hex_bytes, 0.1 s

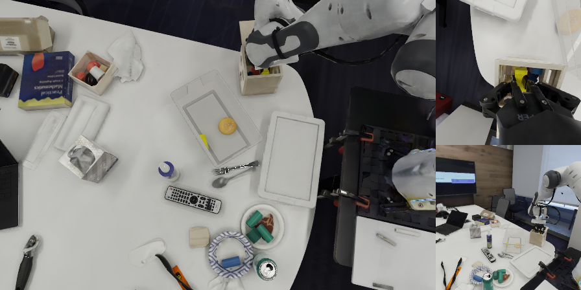R 175 880 538, 12 99 -7, -98 11 -16, 22. Camera 992, 0 96 26, 100 0 0

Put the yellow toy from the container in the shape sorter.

8018018107F48097F8FFF
